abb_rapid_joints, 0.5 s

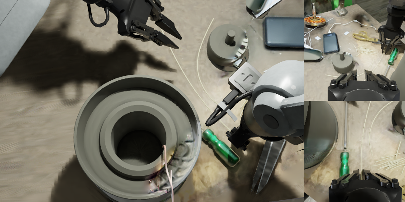R joints 90 62 -145 136 142 -22 13, 292 -216 11, 9 4 -100, 50 -87 1, 11. L joints -19 -77 47 -61 -31 11 83, 468 -141 116, -41 -62 -67, -84 55 0, 20. Camera 132 -2 871, 30 -8 -95, -27 -96 0
T_ROB_R: MoveAbsJ [90.2,62.4,-144.9,136.0,141.8,-21.9,12.6], vmax, fine, tool0;
T_ROB_R: g_MoveTo 11.3;
T_ROB_L: MoveAbsJ [-18.7,-77.3,46.7,-60.5,-30.5,11.0,83.4], vmax, fine, tool0;
T_ROB_L: g_MoveTo 20.4;

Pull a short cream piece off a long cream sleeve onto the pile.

T_ROB_R: MoveAbsJ [90.0,62.6,-145.0,136.0,142.1,-21.5,12.6], vmax, fine, tool0;
T_ROB_R: g_MoveTo 11.7;
T_ROB_L: g_MoveTo 19.6;
